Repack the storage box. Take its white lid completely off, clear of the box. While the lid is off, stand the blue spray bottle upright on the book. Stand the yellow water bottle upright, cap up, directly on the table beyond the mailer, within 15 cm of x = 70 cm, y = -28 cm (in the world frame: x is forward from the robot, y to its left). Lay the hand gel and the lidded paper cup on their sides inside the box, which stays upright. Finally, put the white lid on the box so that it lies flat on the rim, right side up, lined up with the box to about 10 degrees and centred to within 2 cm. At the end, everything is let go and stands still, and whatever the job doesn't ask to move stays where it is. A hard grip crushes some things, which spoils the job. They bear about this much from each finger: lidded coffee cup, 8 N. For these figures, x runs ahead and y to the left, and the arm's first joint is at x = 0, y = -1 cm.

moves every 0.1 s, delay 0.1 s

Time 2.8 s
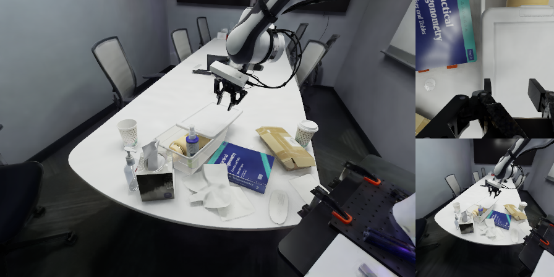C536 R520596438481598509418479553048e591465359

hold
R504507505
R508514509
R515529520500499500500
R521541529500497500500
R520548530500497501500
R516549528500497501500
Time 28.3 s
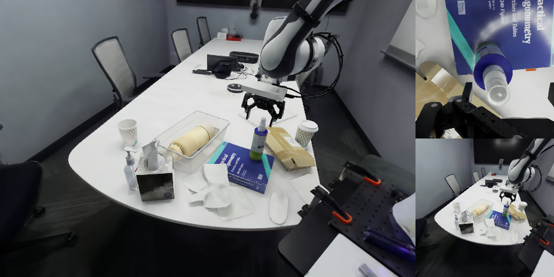C536 R552602415498600501414498551088e599452348

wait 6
R500492500
R500484500
R500464499
R500447499
R488445502
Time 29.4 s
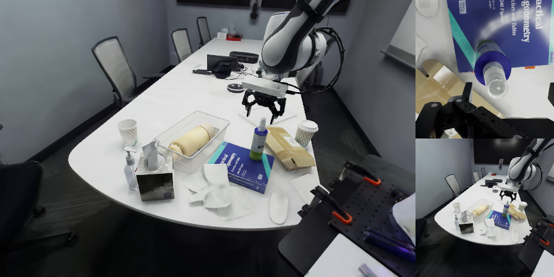C536 R552595416499600502414498551088e602450345

R476449506
R454471514
R436492523
R423511529502500499500
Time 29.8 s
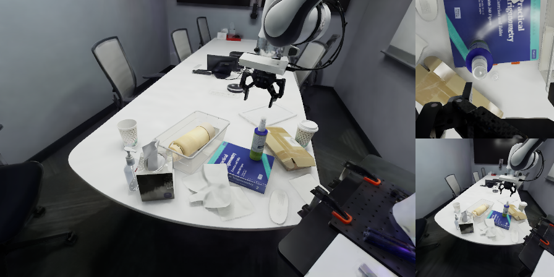C536 R546581417497600502414497551088e605447341

R415525533503501498500
R414539534508504496500
R415547534513506495500
R418555535520508493500
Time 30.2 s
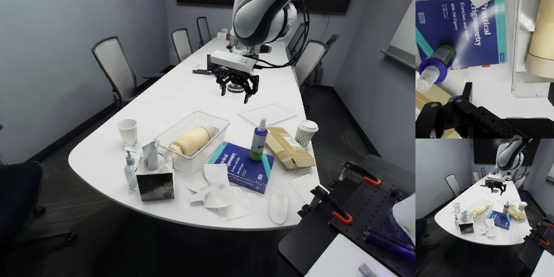C536 R522585424500600509416495554088e590457344

R419558536526509493500
R423562536527508493500
R427564534527507494500
R442569530521504496500
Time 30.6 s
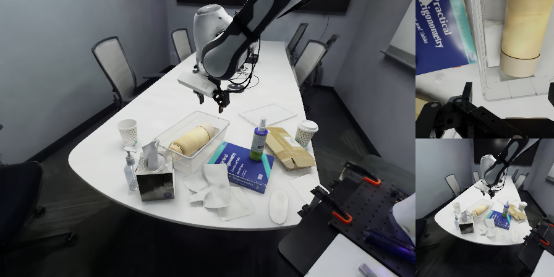C536 R503598430510594531421488561088e571473343

R457573526515502497500
R471572521509500499500
R480569519505499500500
R484556515503498501500
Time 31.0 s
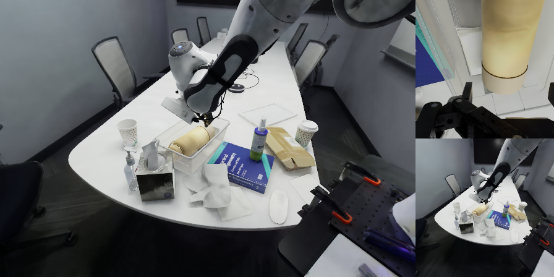C536 R495616435515590542423484561088e559492342

R485545512502498502500
R485533508501498503500
R486526505500498503500
R488520503499498503500
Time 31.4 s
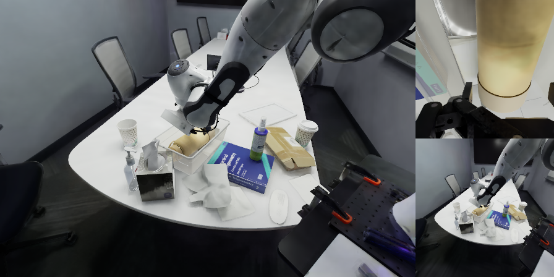C536 R494624437515588544422483561088e557501343

R490517502499499502500
R491516501
R492516500
R494517499
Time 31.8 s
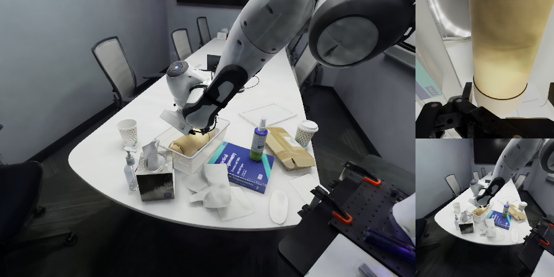C536 R492624438515588545422482560088e557503344

R495517498
R495515498
R495512497
R495506498
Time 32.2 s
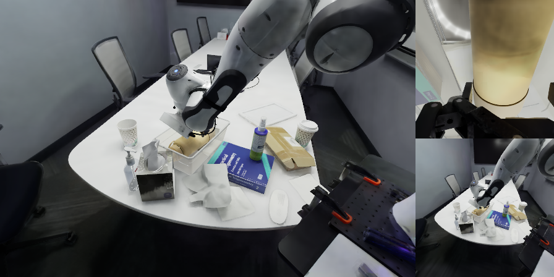C536 R492628438515588544422483560088e557505344

R496502499
R498499499
R499498499
R501498499
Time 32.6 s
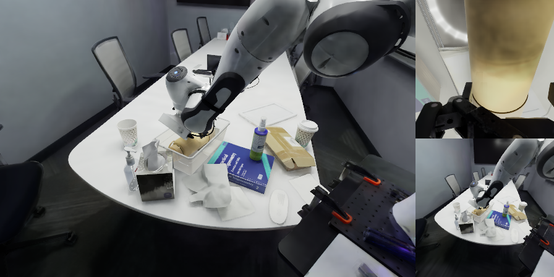C536 R491629438514589544423482561088e557506345

R501499499
R502499499
R502499499
R502499498
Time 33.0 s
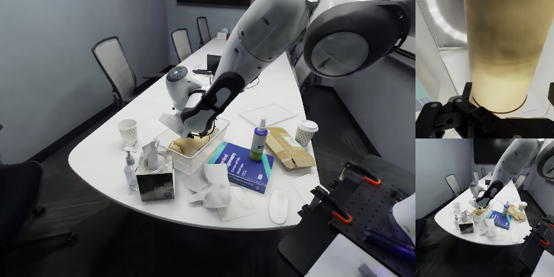C536 R491629438513589544422482560088e557506345

R502499498
R502499498
R502499498
R502499499
R502498499
R501498499
R501498499
R501499499
hold
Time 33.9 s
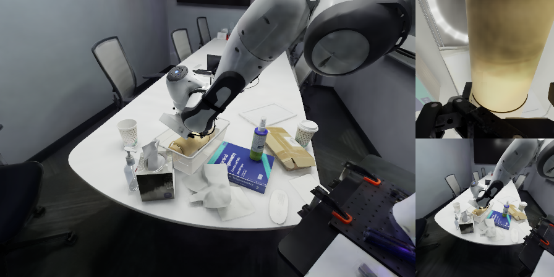C536 R491628438513589543422482560088e557506345

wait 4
R499502501
R499504501
R499508503
R498513504
R498516505
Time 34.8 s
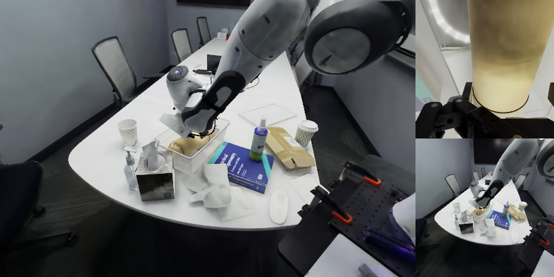C536 R491629437514589543422483560088e557506345

R497518506
R495519508
R493518508
R493518508
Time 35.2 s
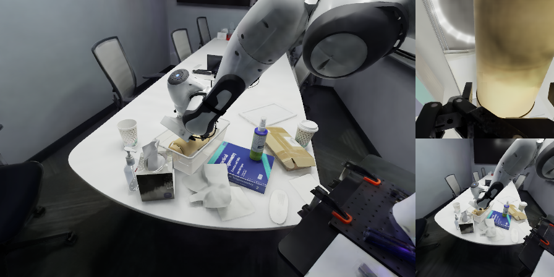C536 R492632437514589542422484560088e557508345

R494517507
R494515506
R495513505
R494511505
